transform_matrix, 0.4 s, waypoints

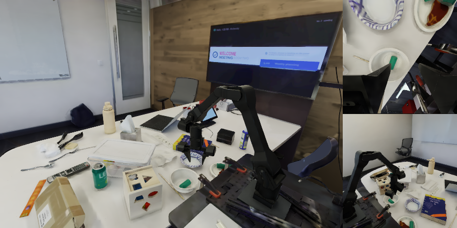R 331 -27 143, -12 -2 -99, -91 -39 11, 61. Camera -87 566 659, 67 -65 -35, -68 -73 4
matrix: 0.390 -0.914 -0.116 0.331 -0.920 -0.390 -0.017 -0.027 -0.029 0.113 -0.993 0.143; gripper: 0.061

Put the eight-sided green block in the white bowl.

matrix: 0.837 -0.508 -0.202 0.302 -0.536 -0.836 -0.117 -0.133 -0.110 0.207 -0.972 0.179
